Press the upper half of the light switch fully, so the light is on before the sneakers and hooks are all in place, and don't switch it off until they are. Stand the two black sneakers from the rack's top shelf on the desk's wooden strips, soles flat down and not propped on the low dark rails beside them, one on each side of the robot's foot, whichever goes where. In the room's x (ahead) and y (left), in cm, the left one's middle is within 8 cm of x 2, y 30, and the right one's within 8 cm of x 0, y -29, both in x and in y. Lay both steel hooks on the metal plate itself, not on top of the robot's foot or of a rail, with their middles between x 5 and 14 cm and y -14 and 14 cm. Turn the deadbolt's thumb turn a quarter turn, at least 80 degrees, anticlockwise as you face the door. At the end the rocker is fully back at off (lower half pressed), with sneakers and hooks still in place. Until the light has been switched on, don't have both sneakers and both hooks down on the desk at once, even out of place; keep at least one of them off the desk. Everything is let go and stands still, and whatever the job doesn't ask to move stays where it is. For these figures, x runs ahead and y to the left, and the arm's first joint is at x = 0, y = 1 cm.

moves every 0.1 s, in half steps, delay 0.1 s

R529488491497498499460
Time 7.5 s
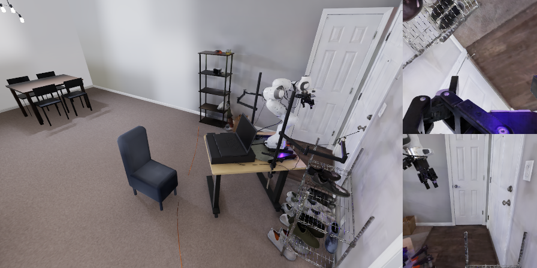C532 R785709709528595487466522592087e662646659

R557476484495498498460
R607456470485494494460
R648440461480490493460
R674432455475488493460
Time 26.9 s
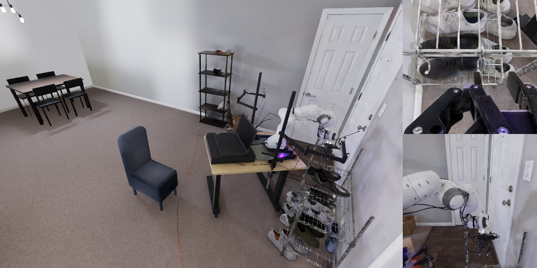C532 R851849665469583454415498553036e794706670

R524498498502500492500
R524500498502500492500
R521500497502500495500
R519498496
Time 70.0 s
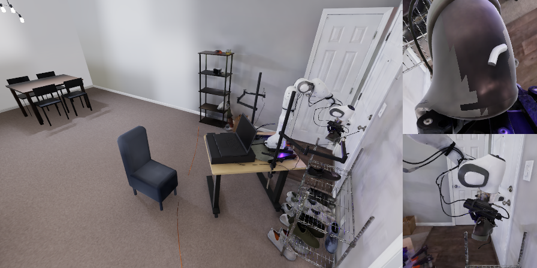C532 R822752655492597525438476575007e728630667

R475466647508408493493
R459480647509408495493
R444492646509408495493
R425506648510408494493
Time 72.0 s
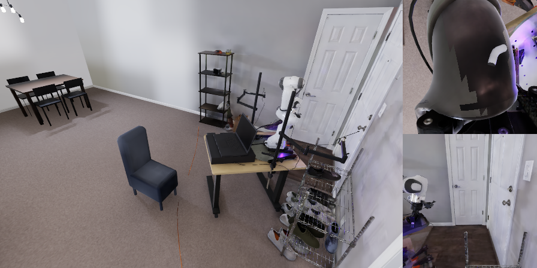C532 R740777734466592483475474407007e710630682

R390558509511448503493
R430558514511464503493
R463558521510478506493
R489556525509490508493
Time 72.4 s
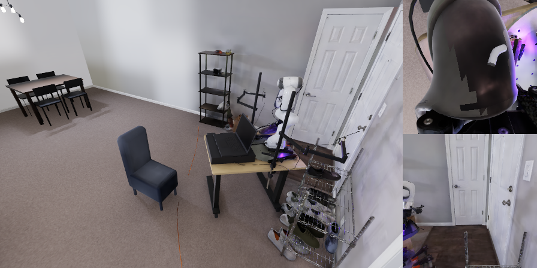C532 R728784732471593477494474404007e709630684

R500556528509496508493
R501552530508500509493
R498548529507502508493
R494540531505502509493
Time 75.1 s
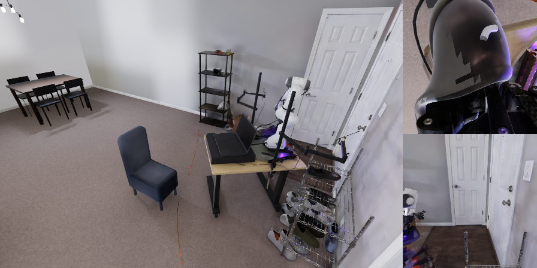C532 R728795735468593480497478403016e731634691

R502496499500500500511
R511472499
R520448503
R528424505
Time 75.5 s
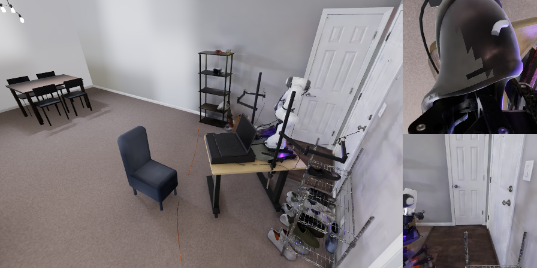C532 R728795737467592481497478402027e731634691

R539406503
R548396500500496496500
R551392497499498494500
R568402471496522493500
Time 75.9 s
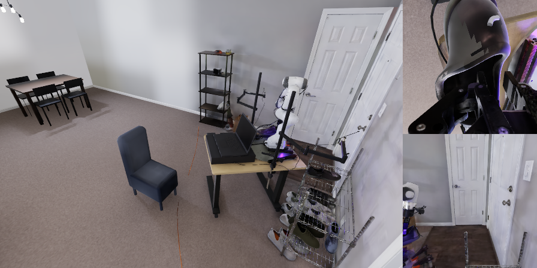C532 R732783740466592480495477403027e719631687

R588414448494546494500
R600436425493566495500
R604454412490578494500
R597468407488584495500
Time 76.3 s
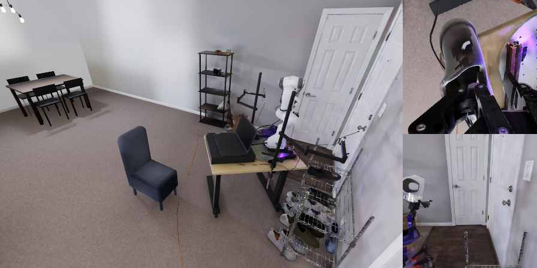C532 R746773735465593487469475408027e709630682

R589476406486586496500
R585478406487588498500
R582478406487588498500
R579478403489588497500
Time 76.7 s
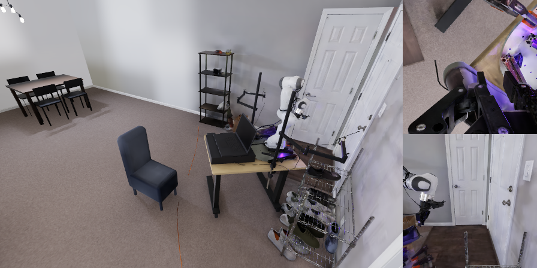C532 R759771724463593496436471428027e709629680

R576480402489588497500
R572482395489588497500
R569486395489588497500
R567492387489588497500
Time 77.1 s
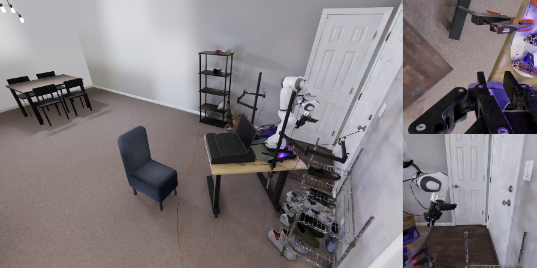C532 R774769710465593509410468471027e712629679

R565498383489588497500
R560504374490586499500
R554512368490586499500
R549520358491586500500
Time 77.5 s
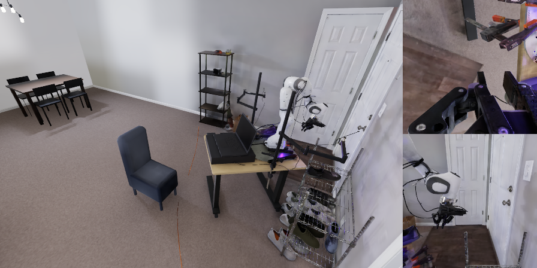C532 R786769693472594519406469515027e715629676

R543528352492586502500
R532538340494586506500
R524546330496586505500
R514554325498580505500
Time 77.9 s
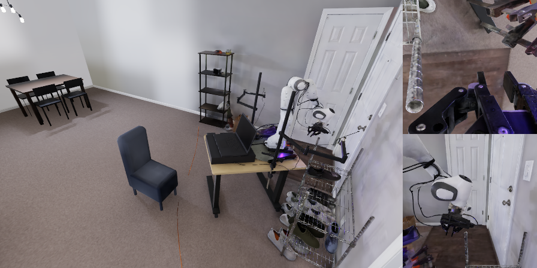C532 R793774670482595527422470555027e722629671

R507560324499576507500
R500562325502570508500
R499566326504566507500
R496568326506564506500
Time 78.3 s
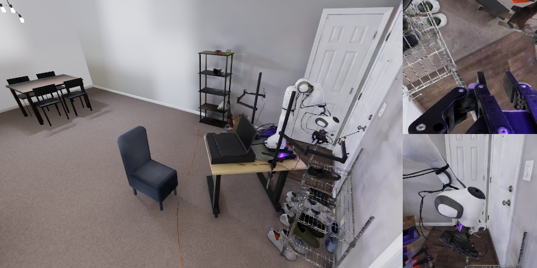C532 R793781647490595531446469578027e730631662

R497570327505564504500
R497570327506564503500
R499570326506562503500
R501572330506562503500
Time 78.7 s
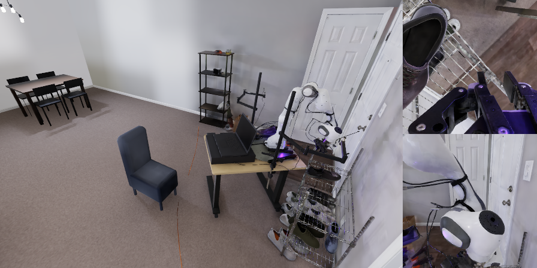C532 R791792618500594535479466592027e742637646

R500576333506562503500
R500592358506558503500
R499606379505554502500
R499606416505544502500
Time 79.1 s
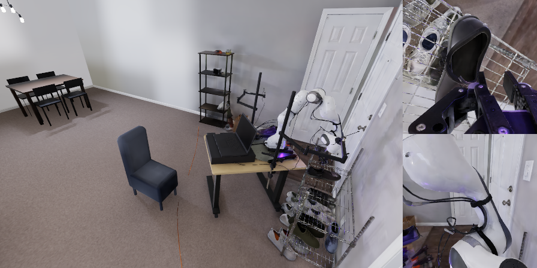C532 R789804596509593535508464593027e749647632

R500602443503536501500
R504578466503526501500
R508554477502518499500
R510526485501512497500
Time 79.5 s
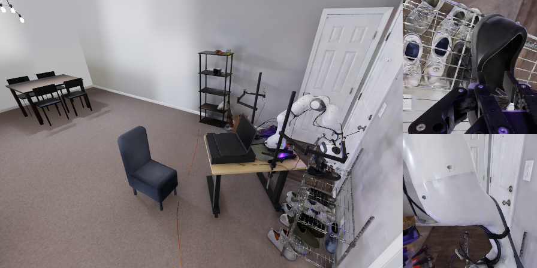C532 R788817590512593535522463590027e755656623

R511506487500508496500
R508494489500506496500
R506490490500504496500
R505488493
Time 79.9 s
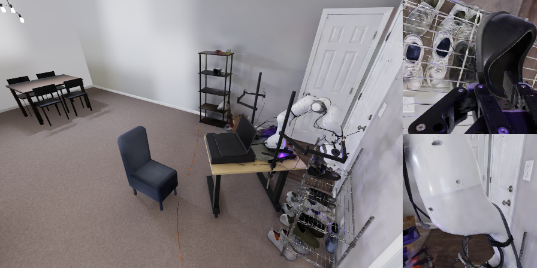C532 R789821589512593535524463590027e756660621

R503490494
R502490495
R501490497
R502492499
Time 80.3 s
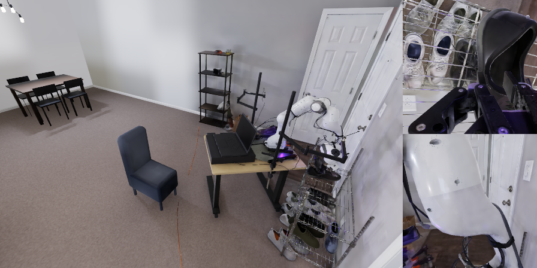C532 R789820588514593535526463589027e756660620

R501492502
R502492503
R499492503
R497494504
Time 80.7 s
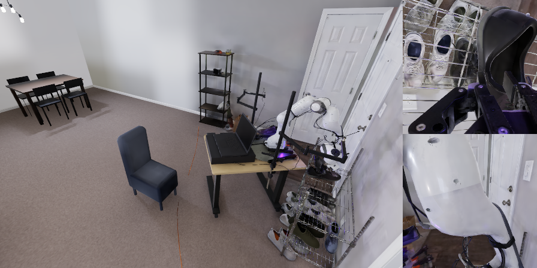C532 R790820588515593535526463589027e755660620

R496496505
R494498506
R494500506
R496500505
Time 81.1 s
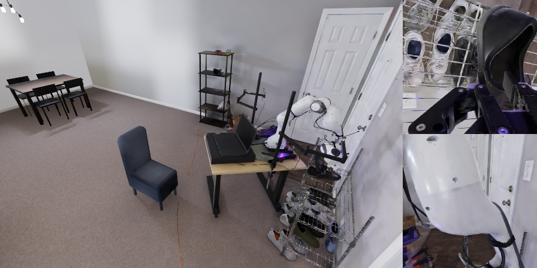C532 R790819588515593535525463589027e755659620

R497498504
hold
hold
hold
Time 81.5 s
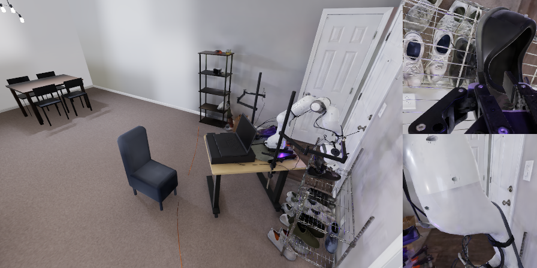C532 R789819588515593535525462589027e755659620

hold
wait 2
R507534512500500500516
R512566525500498500516
R518594536500498500513
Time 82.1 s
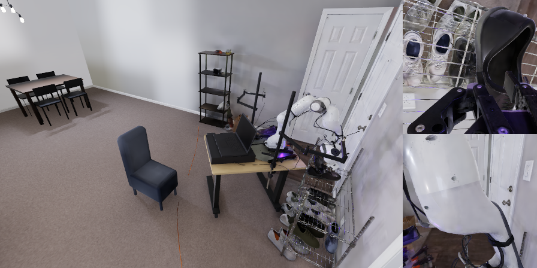C532 R790820590516592535525462589038e756660620

R521618537
R516612525
R518598511
R518578499
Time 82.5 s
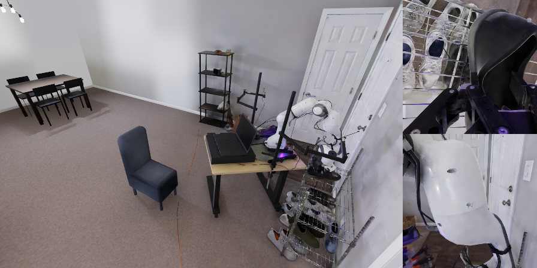C532 R791831597514592536524461589043e759666617

R518564492
R517552490
R515544489
R512536489
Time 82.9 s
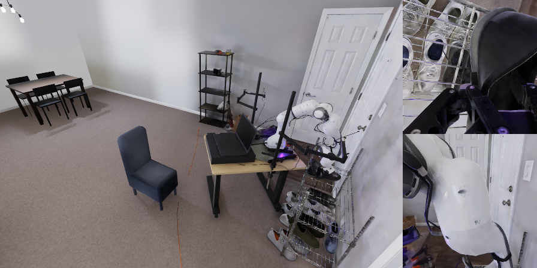C532 R792837598514592536524461589043e761671615

R512532489
R509528488
R509526488
R509526488
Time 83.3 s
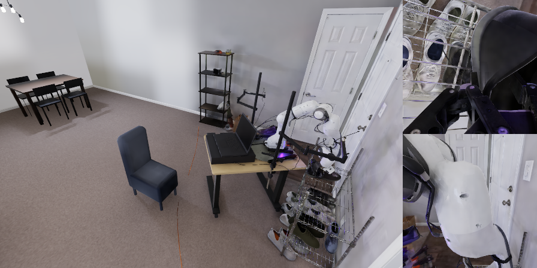C532 R792838598514592536524461589043e762673614

R509526488
R507524492
R504518495
R503510496
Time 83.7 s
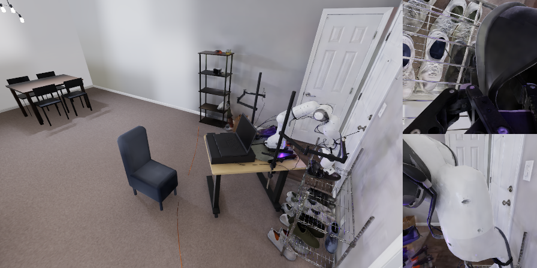C532 R793840597515592535524462589043e762674614

hold
R502496499
R500494500
R499494503
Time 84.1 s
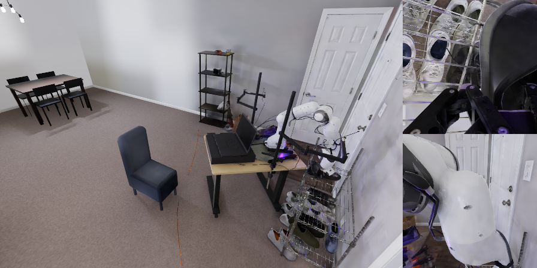C532 R793842597515593535524462589043e762676613

R499494503
R499494503
R498494501
R498494501
R498494501
R498494501
R498494501500500500460
R498494501500500500460
R497494502500500500460
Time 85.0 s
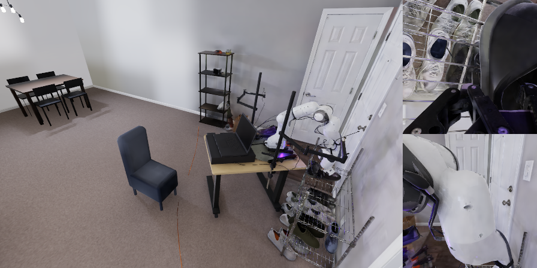C532 R794842597515593535524462589036e762676613

R497494502500500500468
R495496503501500502478
R496498500500500500486
R497486499500500500487
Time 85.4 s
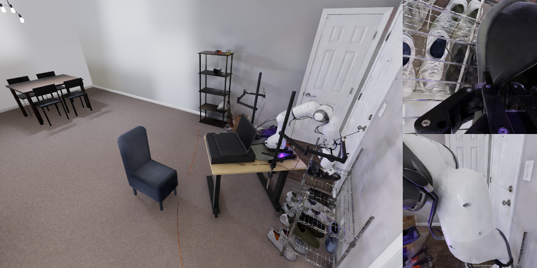C532 R794841597515592535524462589013e762675613

R497472499500500500487
R497444499
R500420500
R502410503
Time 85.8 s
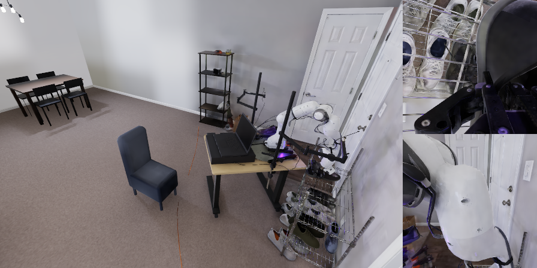C532 R793837596516593534524463590013e761672615

R504406507
R503422510
R502436512
R500458512503498505490
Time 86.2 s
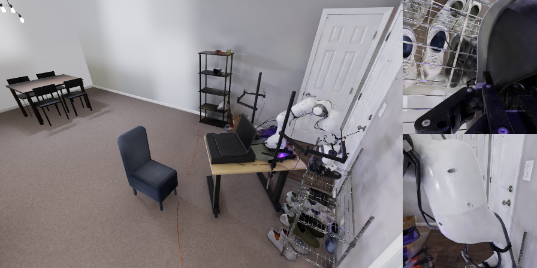C532 R794827596517593533524463590012e758664618

R500476512503498505490
R500486509503500505490
R501490506503500505490
R502490503
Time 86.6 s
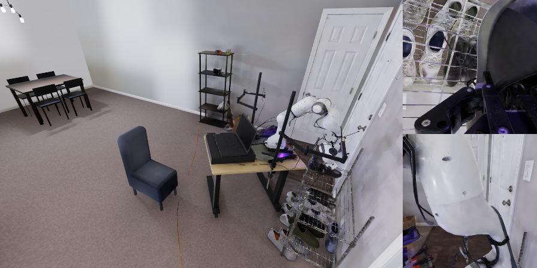C532 R794825597516593534524463590012e758662620

R504490503
R505490502
R505492502
R504494500
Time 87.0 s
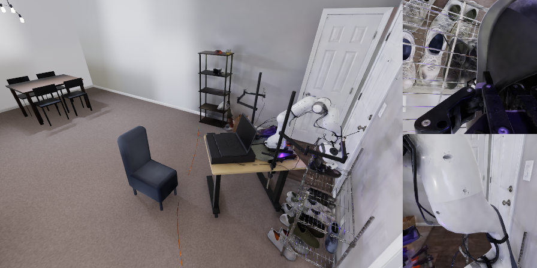C532 R794824597514593534524463590012e758661621

hold
hold
hold
hold
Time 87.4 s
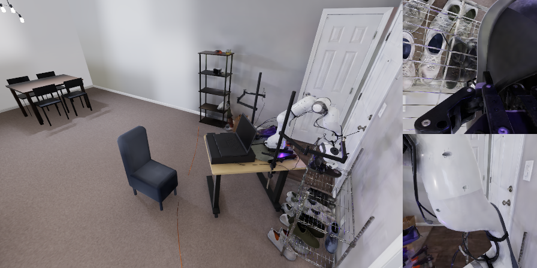C532 R794823597514593534524463590012e758660622

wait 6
R498458508499494498490
R494414517497490499490
R490372524495486498490
R485344531493484499490
R474332535493484499490
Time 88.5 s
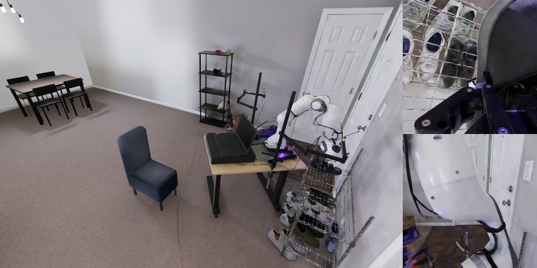C532 R794815598513593535519464591012e754654626

R462330538493484499490
R432346529493484499490
R409362521494482497490
R382396507496484497490
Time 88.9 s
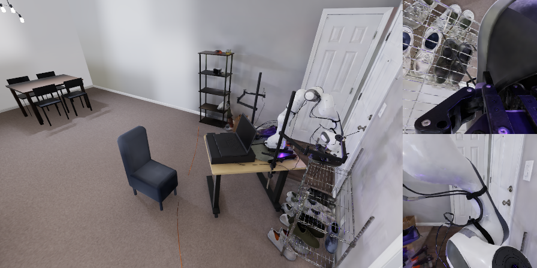C532 R788790601508594533509466594012e741639641

R366422495498484497490
R358454484500486496490
R355476474502486495490
R357490470502486495490
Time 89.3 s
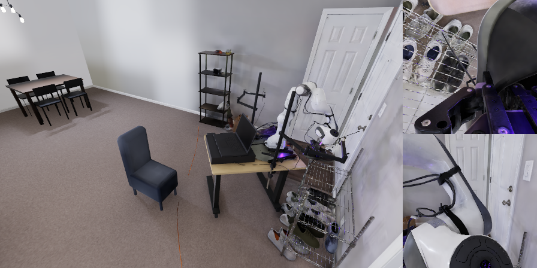C532 R767781599505594534503466594012e728633647

R360496467502484495490
R363498465502484495490
R365498464502484495490
R366498461501484493490
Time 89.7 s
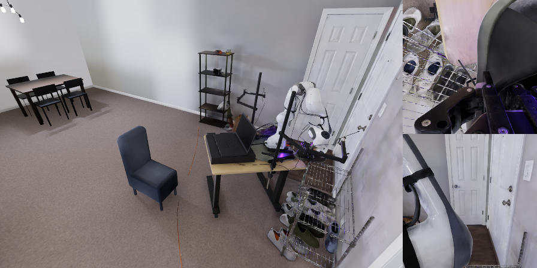C532 R747782595504593536499464593012e723632647

R365500459503484494490
R373510461502484495490
R382522461503486496490
R415538463503488496490
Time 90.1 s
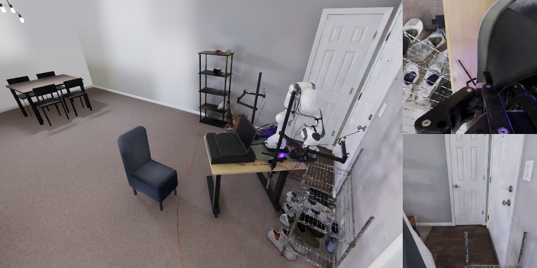C532 R726782591504593537493463593012e719632645

R442552466502490499490
R467558470500492500490
R483560470498494501490
R492556473
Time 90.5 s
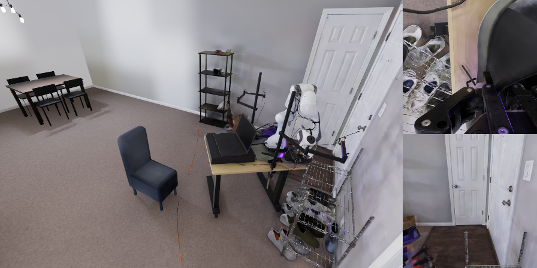C532 R717787590503592539490461592012e720634639

R496550472
R499540473495496496490
R500536475495498496490
R501532477
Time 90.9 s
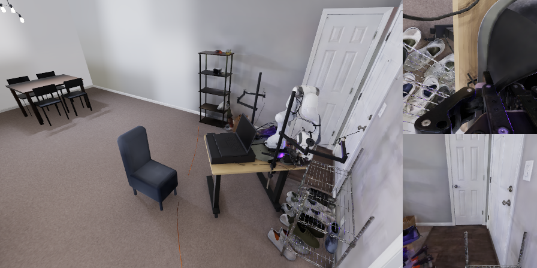C532 R716791589502592540489461591012e723636634

R502530478
R504528479
R504526479
R504522482
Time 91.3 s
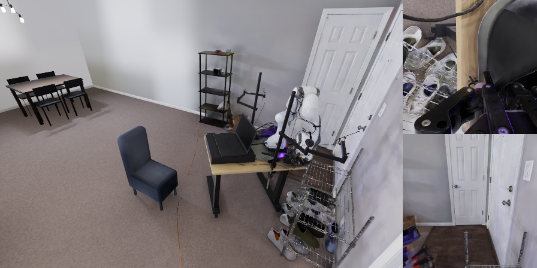C532 R715793588503592539488462592013e723637632

R502516487
R502508492
R503502494
R502502495
